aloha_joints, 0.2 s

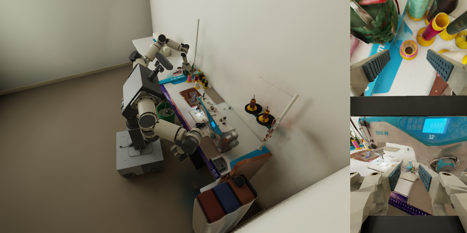R joints 45 49 76 115 -73 -86 -18, 560 -352 134, 79 51 -34, 54 -84 0, 36. L joints -76 61 57 -78 68 -57 112, 702 456 101, 28 19 -94, 57 -82 0, 69. Base. Head 40 44. Camera 188 -1079 1254, 15 63 -76, 97 -22 0
[-1.324, 1.066, 0.988, -1.361, 1.194, -0.994, 1.950, 0.91, 0.791, 0.854, 1.327, 2.016, -1.270, -1.505, -0.317, 0.47, 0.000, 0.000, 0.000, 0.698, 0.760]

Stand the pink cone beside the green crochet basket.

[-1.299, 1.070, 0.996, -1.347, 1.200, -0.973, 1.942, 0.80, 0.791, 0.854, 1.327, 2.016, -1.270, -1.505, -0.317, 0.47, 0.000, 0.000, 0.000, 0.698, 0.760]
